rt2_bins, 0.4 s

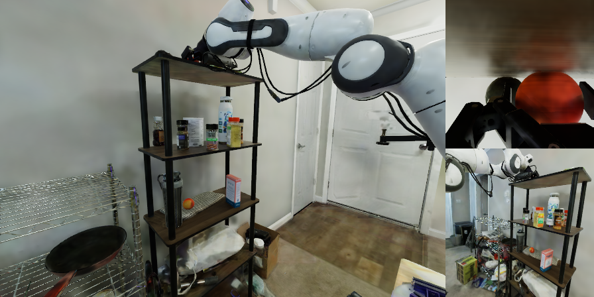R 876 81 369, 91 6 -41, -7 100 -1, 73. Camera 126 541 149, 74 -65 -17, -66 -75 1

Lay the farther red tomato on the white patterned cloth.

0 128 128 128 128 129 129 44
